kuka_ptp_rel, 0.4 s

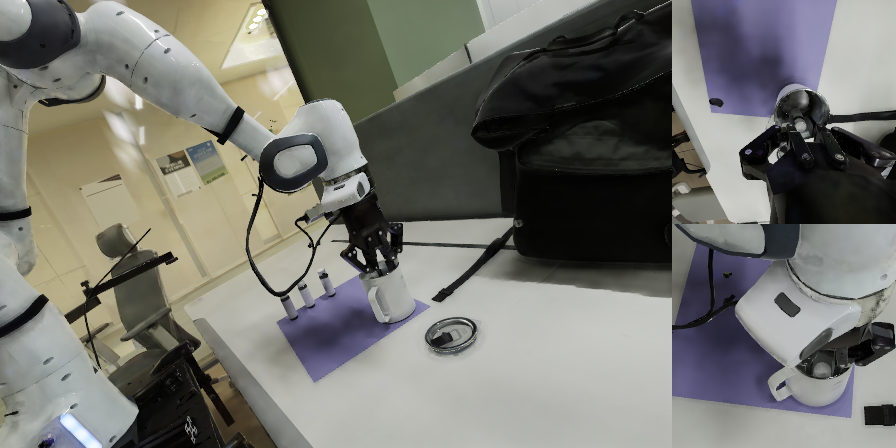R joints -7 29 -10 -123 11 150 71, 538 -178 87, 0 0 -100, 99 -12 0, 28. Camera 189 -700 352, 48 85 -20, 76 -52 -39

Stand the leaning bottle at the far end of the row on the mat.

PTP_REL {A1 -0.05, A2 0.21, A3 0.04, A4 0.18, A5 0.03, A6 0.10, A7 -0.04}
GRIP(0.5)
